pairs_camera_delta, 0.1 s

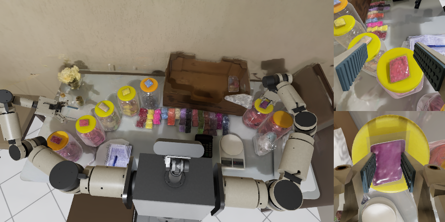R 612 -48 1277, 10 35 93, 83 49 -27, 31. L -493 15 1107, 77 24 59, -3 94 -35, 57. Camera 1280, 2 -52 -86

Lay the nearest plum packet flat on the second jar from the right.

R: position x=+2 y=+2 z=+3 rotation rx=+0.1 ry=+0.4 rz=-0.2 grip=-31 | L: position x=+0 y=+0 z=+0 rotation rx=-0.1 ry=+0.0 rz=+0.0 grip=+1
